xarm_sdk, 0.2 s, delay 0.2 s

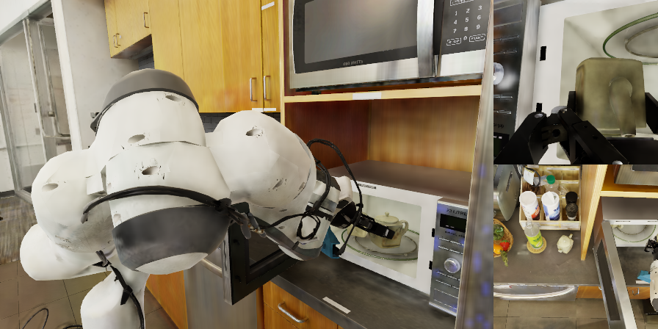R 563 -318 173, 72 -52 -46, 57 82 -3, 65. Camera -231 -559 504, 74 65 -19, 65 -76 -4
arm.set_servo_cartesian([563.1, -318.3, 173.4, -175.7, 62.5, 149.0])
arm.set_gripper_position(637)

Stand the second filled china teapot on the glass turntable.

arm.set_servo_cartesian([629.1, -321.1, 148.7, -179.7, 63.0, 148.6])
arm.set_gripper_position(248)
